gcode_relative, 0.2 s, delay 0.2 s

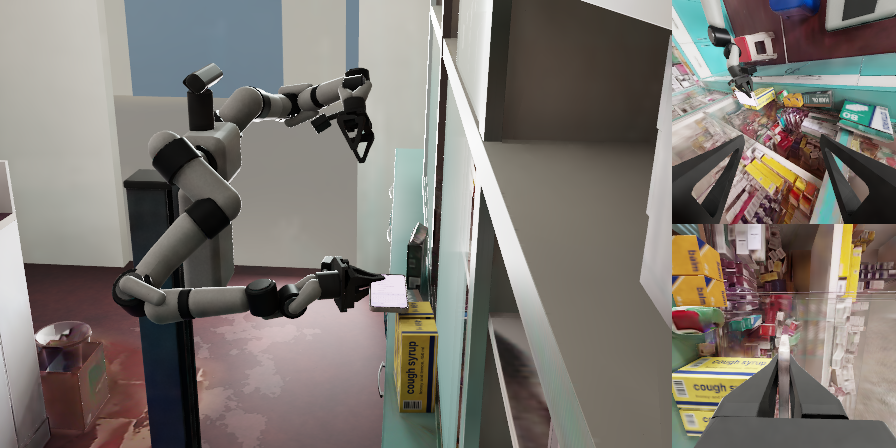R 421 -292 1095, 95 32 -2, 2 1 100, 11. L 354 44 1284, 11 -59 -80, 17 80 -58, 88. Camera 456 -1762 1758, -8 94 -34, 100 9 0

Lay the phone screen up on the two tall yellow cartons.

T1 G91 G1 X0.4 Y-0.2 Z-0.4 A-0.1 B0.1 C-0.1 S0.0
T2 G91 G1 X0.0 Y0.0 Z0.0 A0.0 B0.0 C0.0 S90.0
